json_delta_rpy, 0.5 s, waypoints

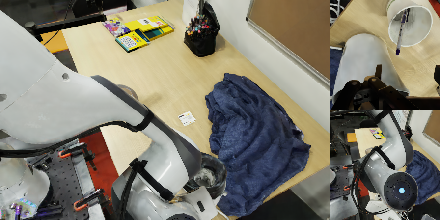R 380 -292 201, 18 37 -91, -69 71 15, 77. Camera 261 -475 904, 30 55 -78, 88 -47 0

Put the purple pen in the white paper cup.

{"arm": {"position": {"x": -14.8, "y": 10.3, "z": 6.1}, "rotation": {"roll": 0.6, "pitch": 1.9, "yaw": -0.4}, "grip": 1.00}}
